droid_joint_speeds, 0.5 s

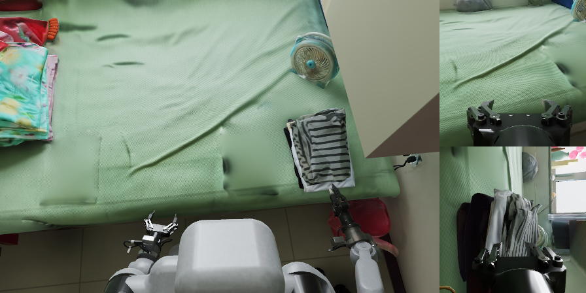R joints -94 45 32 69 -54 23 36, 387 -498 136, 96 18 -22, 23 1 97, 43. L joints 112 -71 -26 -123 -12 15 -4, 300 204 150, 80 -14 -58, -17 -99 0, 88. Camera 24 -25 1504, 38 0 -92, -3 -100 -1

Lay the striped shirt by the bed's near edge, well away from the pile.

[0.27, 0.04, -0.12, -0.19, -0.05, 0.03, -0.01, 0.70, 0.00, 0.00, 0.00, 0.00, 0.00, 0.00, 0.00, 0.00]
